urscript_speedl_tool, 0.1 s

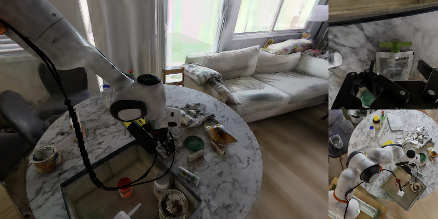R -2 533 473, 12 99 10, -61 -1 79, 88. Camera 556, 1 57 82, 100 -1 0

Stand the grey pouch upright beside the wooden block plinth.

speedl(in_tool([0.002, 0.001, 0.030, 0.00, 0.00, 0.00]), a=5)
rq_move(0)
